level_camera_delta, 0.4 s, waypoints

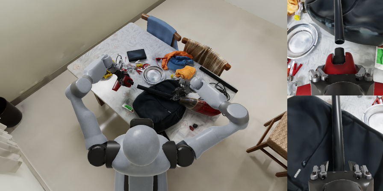R 238 1225 680, -48 87 14, 31 1 95, 57. L -111 1181 789, 47 88 -1, -31 15 -94, 81. Camera 1318, 1 87 49, 100 -1 0

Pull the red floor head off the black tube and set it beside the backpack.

R520420497501500500513 L522437469501499500459
